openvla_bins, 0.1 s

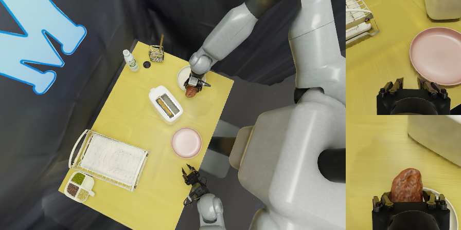R 128 -166 912, 2 25 97, -94 -31 10, 71. L 75 321 834, -32 -26 91, 78 -61 10, 35. Camera 953, 0 -15 -99

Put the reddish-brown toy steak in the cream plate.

126 123 128 129 130 128 184 128 128 128 128 128 128 103
